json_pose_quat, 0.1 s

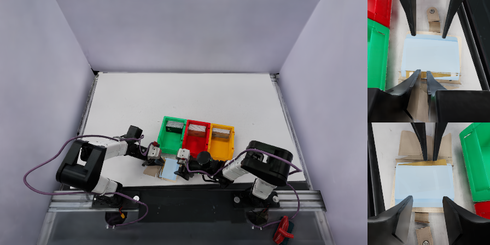R 139 40 36, 23 89 -40, 97 -25 0, 43. L 160 113 41, -17 -88 -44, -98 18 1, 8. Camera -169 17 957, 52 -1 -86, 0 -100 1
{"right": {"position": [0.139, 0.040, 0.036], "rotation": [0.334, -0.661, -0.514, -0.433], "gripper": 0.043}, "left": {"position": [0.160, 0.113, 0.041], "rotation": [0.409, 0.548, -0.649, 0.333], "gripper": 0.008}}

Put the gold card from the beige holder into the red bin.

{"right": {"position": [0.137, 0.046, 0.040], "rotation": [0.339, -0.657, -0.513, -0.436], "gripper": 0.044}, "left": {"position": [0.162, 0.113, 0.040], "rotation": [0.404, 0.547, -0.652, 0.334]}}
